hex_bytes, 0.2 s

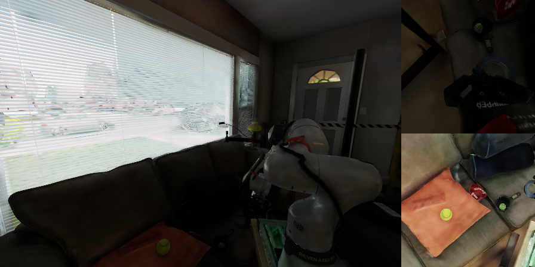R 292 760 923, -39 87 -30, -54 4 84, 20. Camera 833, 0 17 99, 100 1 0

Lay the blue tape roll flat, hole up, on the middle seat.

79380B87C7FE80280DFE4
